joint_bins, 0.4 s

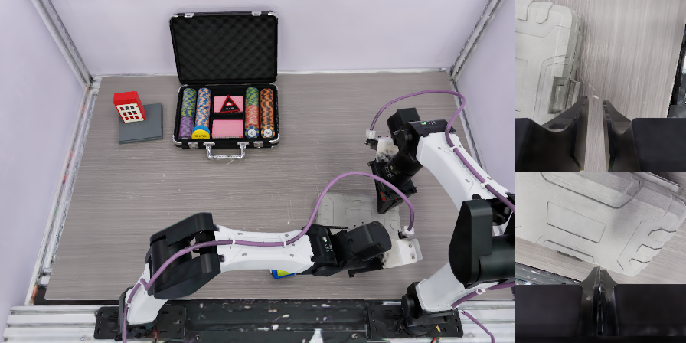R joints 5 91 67 -65 -12 -5, 238 -247 104, 0 21 -98, 20 -96 -21, 0. L joints -79 118 84 -12 -7 12, 131 -207 82, 26 -67 -70, -97 -14 -22, 16. Camera -156 19 971, 49 2 -87, 0 -100 -2

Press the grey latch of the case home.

128 128 128 128 128 128 0 129 128 126 130 129 130 43
